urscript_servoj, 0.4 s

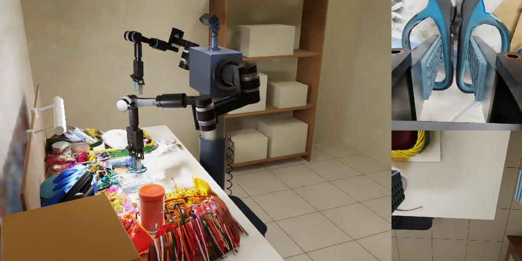R joints 20 7 -112 99 106 28, 379 -424 285, 4 1 -100, 4 -100 0, 84. L joints 10 82 -50 97 -83 119, 535 150 52, -1 0 -100, 31 -95 0, 23. Torso joints 243. Base. Camera 880 1854 872, -34 -87 -34, -93 36 0
servoj([0.3507, 0.1224, -1.9471, 1.7304, 1.8437, 0.4847]) # right
rq_move(0) # right
servoj([0.1786, 1.4320, -0.8721, 1.6891, -1.4448, 2.0830]) # left
rq_move(185) # left
set_torso([0.243])
set_base([0.000, 0.000, 0.0000])

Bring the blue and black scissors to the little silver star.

servoj([0.1614, 1.4255, -0.8864, 1.6785, -1.4599, 2.0791]) # left
rq_move(230) # left
set_base([0.000, 0.000, 0.0002])
